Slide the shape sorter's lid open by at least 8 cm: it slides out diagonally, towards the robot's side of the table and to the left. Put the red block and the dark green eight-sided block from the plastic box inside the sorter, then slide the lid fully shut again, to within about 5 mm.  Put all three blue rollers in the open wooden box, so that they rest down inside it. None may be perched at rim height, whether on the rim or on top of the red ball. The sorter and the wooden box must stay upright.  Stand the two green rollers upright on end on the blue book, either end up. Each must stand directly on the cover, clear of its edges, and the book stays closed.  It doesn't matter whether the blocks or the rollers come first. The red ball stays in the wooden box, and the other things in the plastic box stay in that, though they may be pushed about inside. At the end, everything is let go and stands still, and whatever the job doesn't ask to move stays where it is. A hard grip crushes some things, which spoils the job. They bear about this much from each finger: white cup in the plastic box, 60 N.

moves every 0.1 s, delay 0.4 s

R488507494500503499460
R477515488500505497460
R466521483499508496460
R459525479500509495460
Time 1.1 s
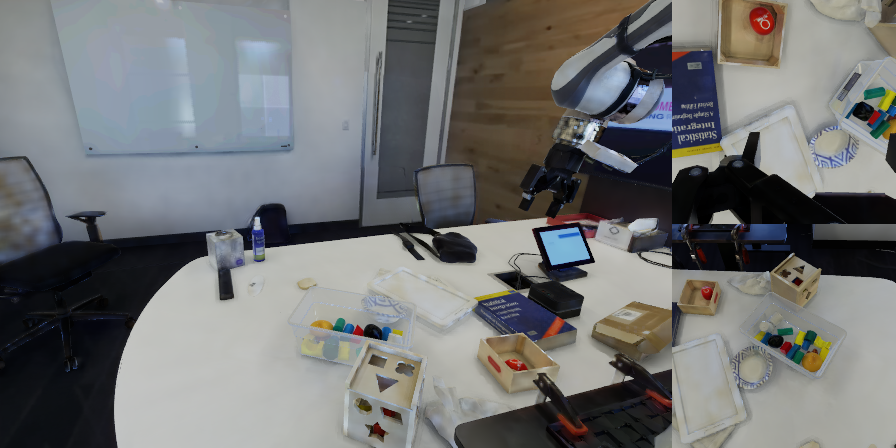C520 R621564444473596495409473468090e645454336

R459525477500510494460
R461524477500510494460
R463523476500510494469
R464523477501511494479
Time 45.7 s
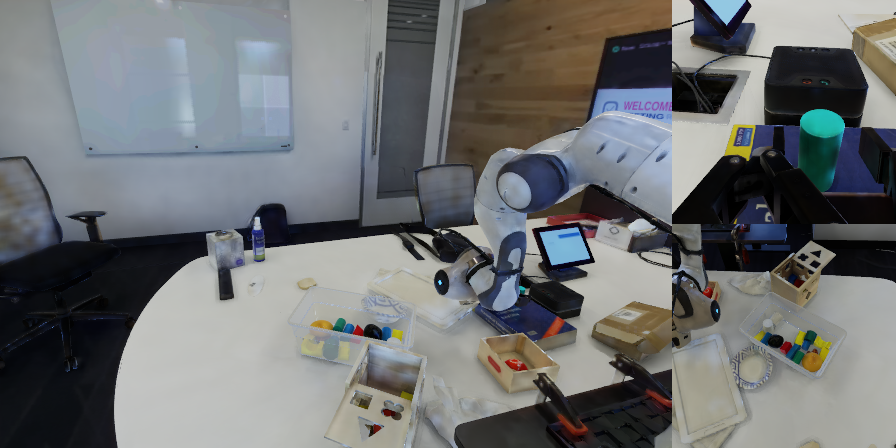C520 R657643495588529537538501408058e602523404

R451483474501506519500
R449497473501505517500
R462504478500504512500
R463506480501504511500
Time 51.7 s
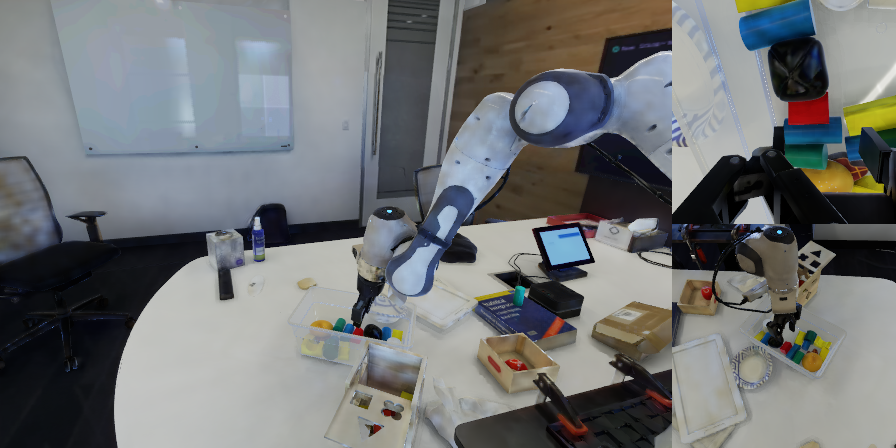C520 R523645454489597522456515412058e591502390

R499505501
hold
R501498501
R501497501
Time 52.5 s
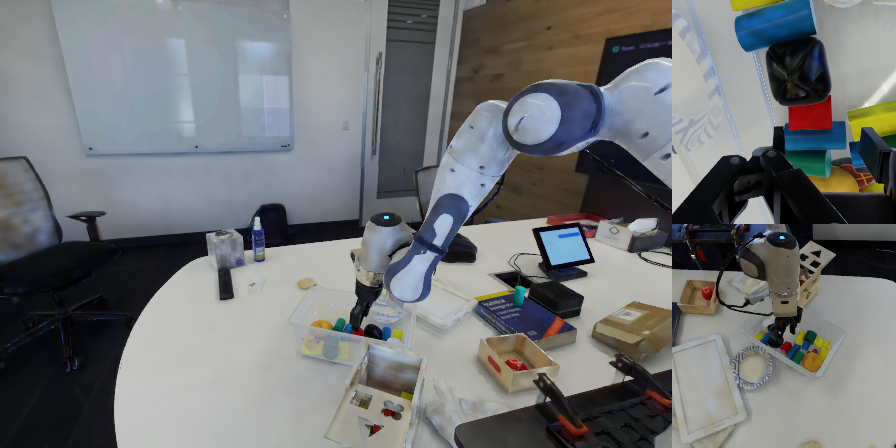C520 R522648455490597524455517412058e589505389

R501498498
R501498498
R501498498
R501498498
R501498498
R501499498
R501499498
R502499498
R502499498
R502500498
R502500498
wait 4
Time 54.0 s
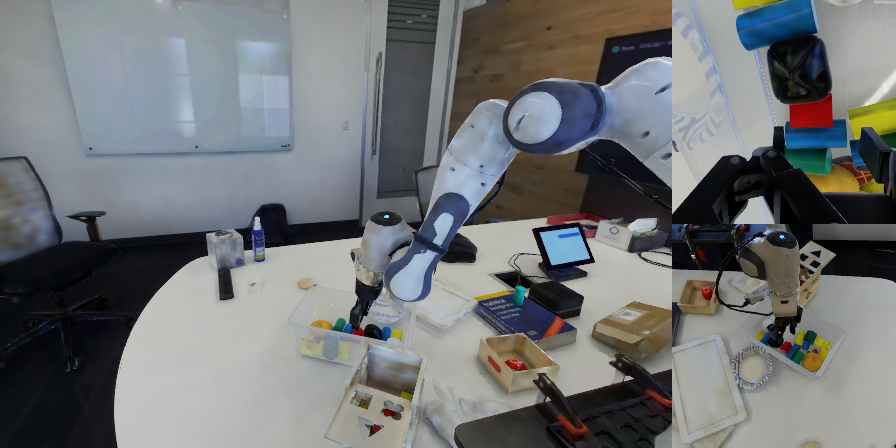C520 R523648455490597524455516412058e590504389

hold
R499502501501496500500
R499504502503492499500
R499506502504488499500
R499508503505485500500
R499516506504488500500
R499522509503492500500
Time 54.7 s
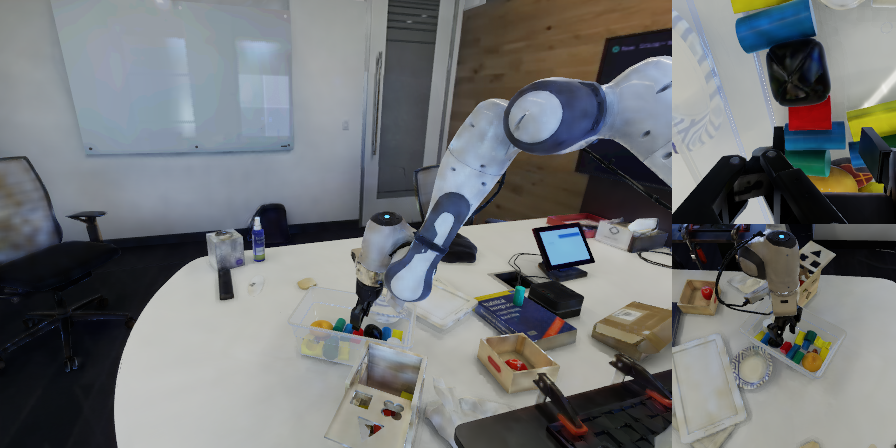C520 R523648454490597523456517412058e590504389

R497524511503494500500
R495525512503496500500
R493523514503496501500
R492521514503496501500
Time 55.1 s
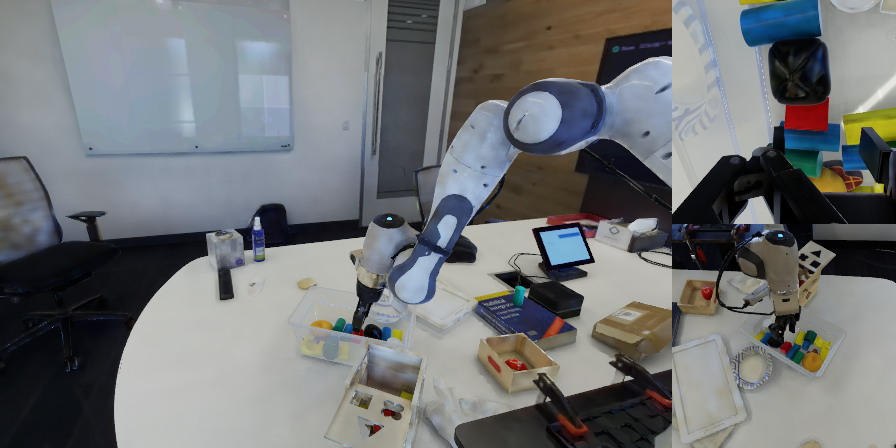C520 R523649454488596524464518408058e590505390

R492519514503497501500
R493519514503497501500
R493519513503497501500
R493519513503497501500
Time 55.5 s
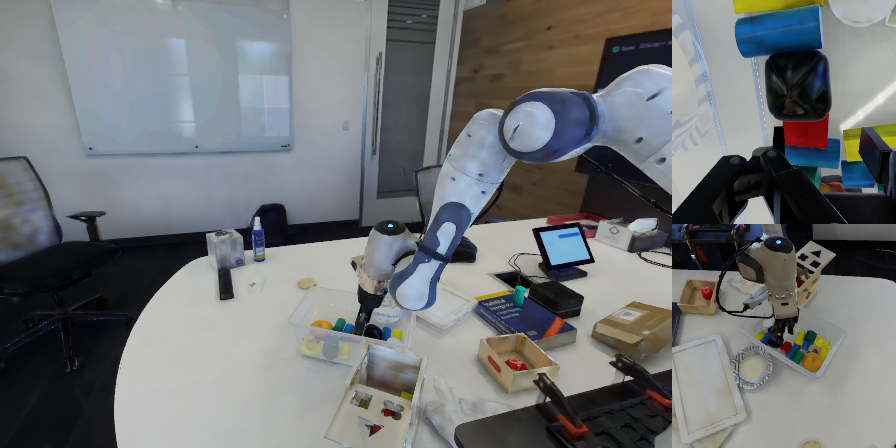C520 R524654454488597523465518408058e589508391

R493517513503497501500
R494515512503497500500
R495513511503497500500
R495511510503497500500
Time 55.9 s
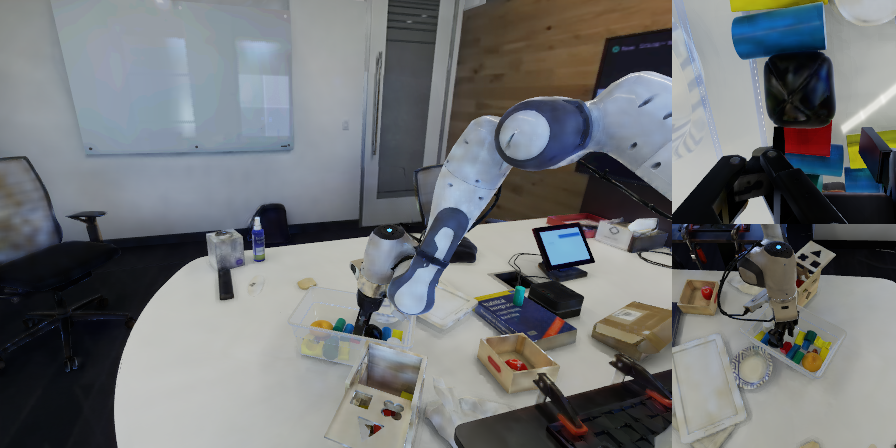C520 R523656455488596523465518408058e589511392

R496510510503497500500
R496510509503497500500
R496509508503497500500
R496507505502498500500
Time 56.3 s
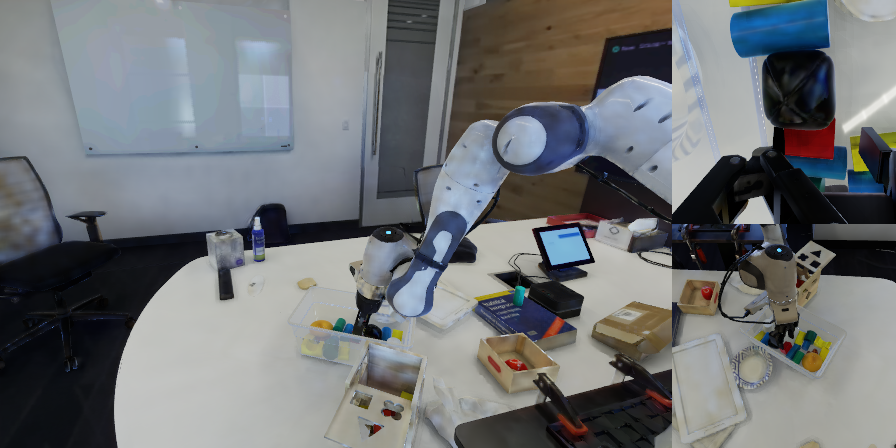C520 R523658455488596524466518408058e588513392

R497504503
R498501501
hold
R500497500
